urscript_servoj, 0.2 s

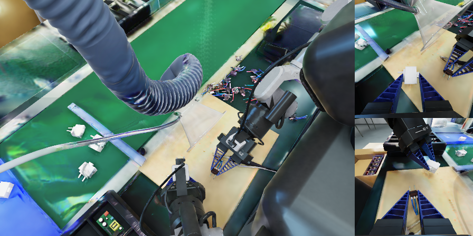R joints -55 -67 97 -117 -2 -6 -51, 214 -16 57, 4 86 -50, 100 -4 1, 24. L joints 16 36 -27 -137 20 46 93, 280 80 68, 59 -52 -62, -66 -75 0, 43. Camera 117 275 844, 34 -39 -86, -75 -66 0
servoj([-0.9598, -1.1677, 1.6998, -2.0502, -0.0346, -0.0992, -0.8898]) # right
rq_move(196) # right
servoj([0.2792, 0.6343, -0.4712, -2.3974, 0.3498, 0.8027, 1.6262]) # left
rq_move(148) # left

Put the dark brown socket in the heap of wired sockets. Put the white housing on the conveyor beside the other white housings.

servoj([-0.9180, -1.2084, 1.6721, -2.0625, -0.0348, -0.1144, -0.9038]) # right
rq_move(255) # right
servoj([0.2810, 0.6340, -0.4400, -2.4081, 0.3532, 0.8187, 1.6024]) # left
rq_move(255) # left
